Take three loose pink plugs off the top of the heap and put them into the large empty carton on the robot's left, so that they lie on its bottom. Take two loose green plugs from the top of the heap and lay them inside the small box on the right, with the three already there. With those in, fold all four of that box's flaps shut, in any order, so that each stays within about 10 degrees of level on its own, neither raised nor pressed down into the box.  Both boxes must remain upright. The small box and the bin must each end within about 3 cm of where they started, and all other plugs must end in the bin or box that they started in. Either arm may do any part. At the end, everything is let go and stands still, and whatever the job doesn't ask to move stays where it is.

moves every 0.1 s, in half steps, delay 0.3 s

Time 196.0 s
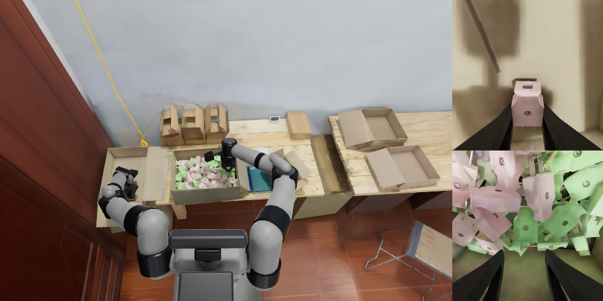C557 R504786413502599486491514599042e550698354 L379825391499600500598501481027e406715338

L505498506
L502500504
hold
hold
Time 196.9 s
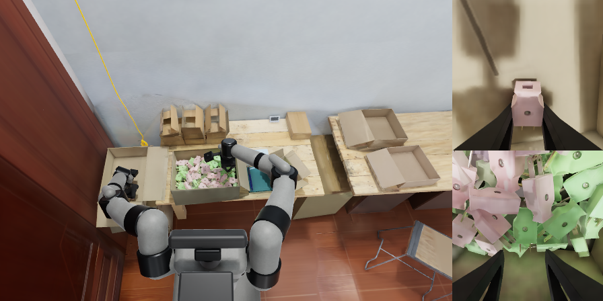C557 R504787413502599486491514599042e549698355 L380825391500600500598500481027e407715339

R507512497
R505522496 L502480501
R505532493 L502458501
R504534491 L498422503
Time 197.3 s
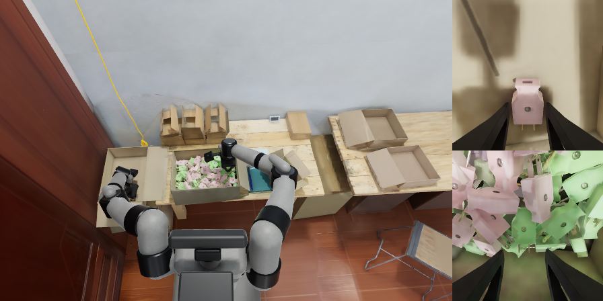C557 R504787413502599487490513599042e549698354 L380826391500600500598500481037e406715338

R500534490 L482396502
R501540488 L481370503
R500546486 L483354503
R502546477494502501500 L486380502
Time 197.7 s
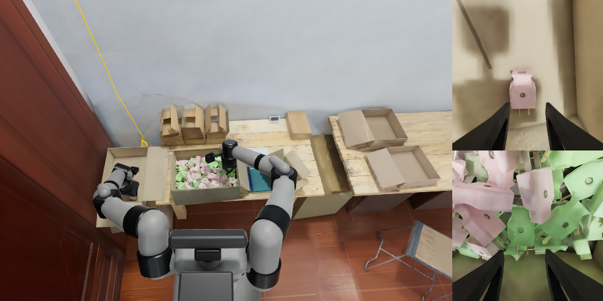C557 R505790414503599488491513599042e549700355 L382814391502600499598497481037e402706335

R502530480493502500500 L485412504
R503520482494502501465 L491462496
R500520483494502501465 L497490493
R501518484494500501477 L499500494
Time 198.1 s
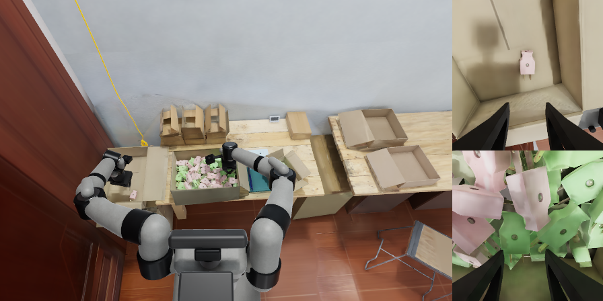C557 R505794414503599489491511599042e549702355 L380791393501600501598500481037e397693330

R505518486e501514498 L499500494
R505516482 L501500496
R502514480494502501500
R503514482494502501500
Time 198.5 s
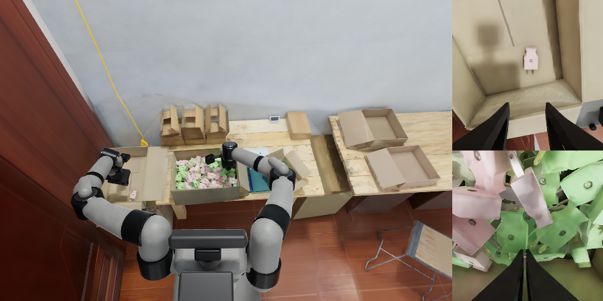C557 R505794414502599489490511599003e549702355 L380790392500600500598500481037e397691329

R503514482494502501500
R504514483493502500500
R503496485493502500500
R501478488494502501500
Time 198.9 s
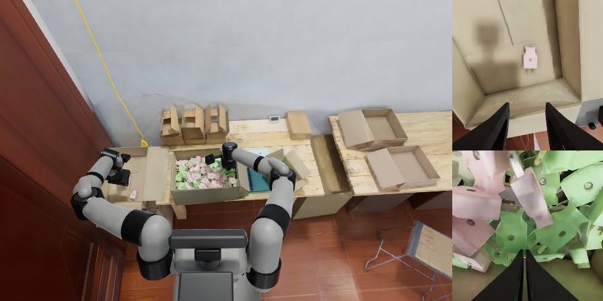C557 R505794414502599490489510599003e549703355 L380790392500600500598500482037e397691329

R501450491
R504428501503502500500
R502394514512502501500
R501376516516500501500
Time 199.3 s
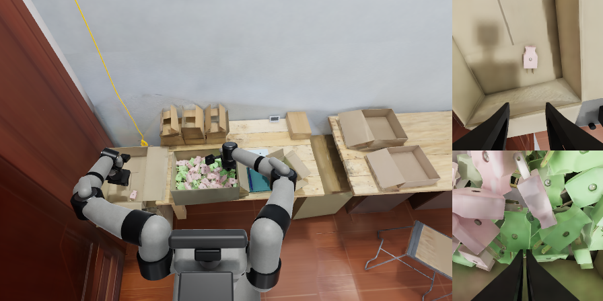C557 R505792412502599487490514599003e550701354 L380790392500600500598500482037e397691329

R505396513513500502500
R506422512510502500500
R505458506
R499480502
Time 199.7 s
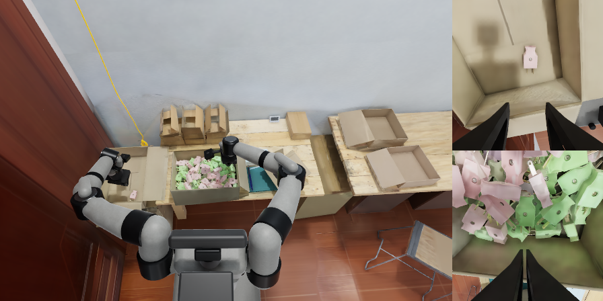C557 R505773413501600493489507599003e554691352 L380790392500600500598500482037e397691329

R498488503
R499490502
R499490502
R498490503
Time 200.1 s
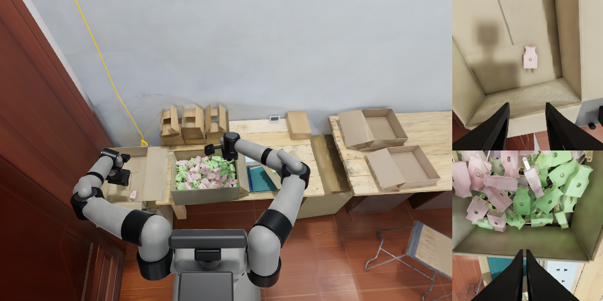C557 R505769413501600495490505599003e556687351 L380790392500600500598500482037e397691329

R499492502
R499494502
R499496502
hold
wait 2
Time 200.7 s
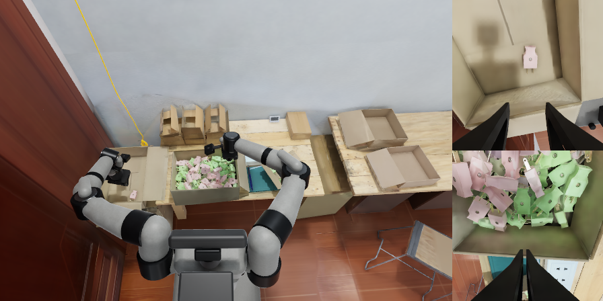C557 R505768413501600495490505599003e556687351 L380790392500600500598500482037e397691329

hold
R524500497500500500540 L525490503500502500500
R549500496500500500540 L550480506500506500500
R591500493500500500534 L587464515501512498500
R616500488500500500515 L610452521500514497500
R635504485500502500506 L626446522500516497500
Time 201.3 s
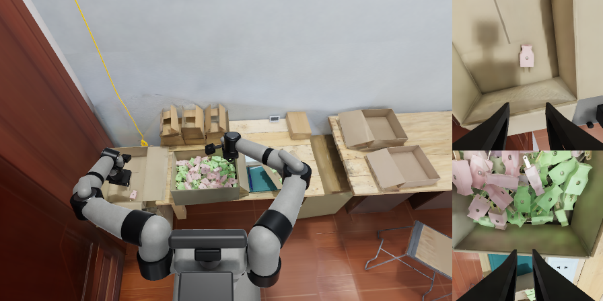C557 R509767413501600495491505599035e560686349 L385788391501600499598499480037e397690329

R640504485 L629446525501516498500
R638504484 L638452523501518496500
R636506483 L634456521501518496500
R631506484 L639466521500518497500
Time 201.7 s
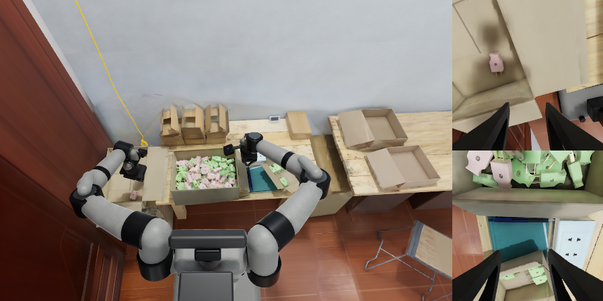C557 R533767411500600495491505599048e571682340 L407778394503600498596497472037e400686331

R628508485 L643476522498520496500
R598512486 L646490522498520496500e573490556
R568510489 L643500522500518497500e583488556
R529506496 L645498530502518497500
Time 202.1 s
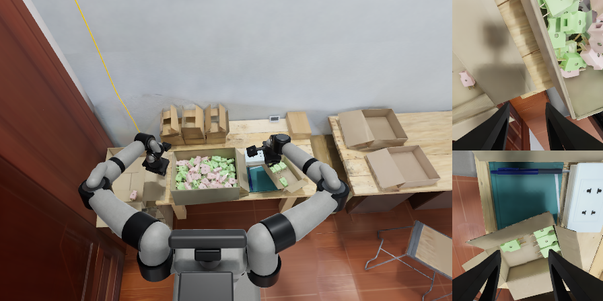C557 R554766408499600495490505599048e579679332 L431772397505600497592494462037e406685337

R511506498 L654494532505520493500
R501508498 L652500523502518494500
R501508498 L648504518499518494500e615502541
R503508500 L645506516496518495500e624500533
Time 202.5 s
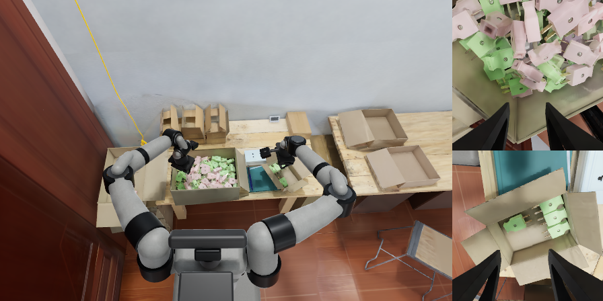C557 R565766407500600495491505599048e582679328 L458772400507600494587491451037e421685347

R503508500 L644500518501518496500
R501506498 L615494514501514496500
R500504500 L581502503498510496500
L538510498497504498500e544496499
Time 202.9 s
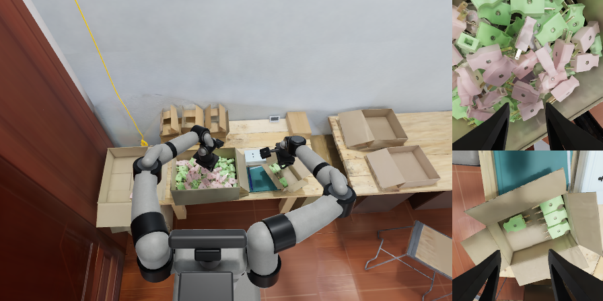C557 R565766407500600495491505599048e582679328 L488772406508599493580489440037e442687355

L512508501e522490496
L505500503
L508494506
L505496506
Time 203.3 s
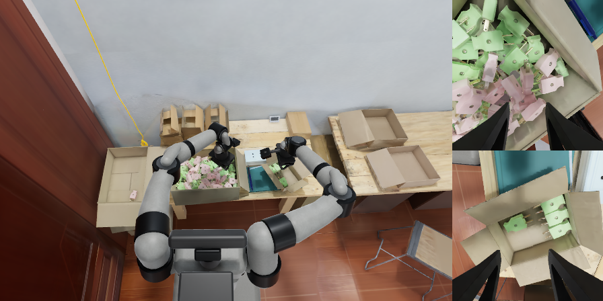C557 R566767407500600494491506599048e582679328 L498773405508599491576488436037e453688356

L505498506
L504498505
hold
hold
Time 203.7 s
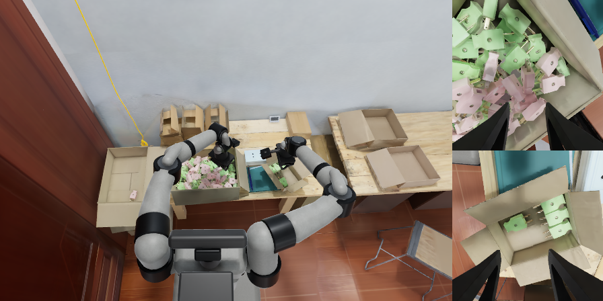C557 R566767407500600494491506599048e582679328 L499772405509599491576487437037e454687356

hold
L502516497502502501495
L505534493503502500495
L508550489
L505560482499502502500e516522499
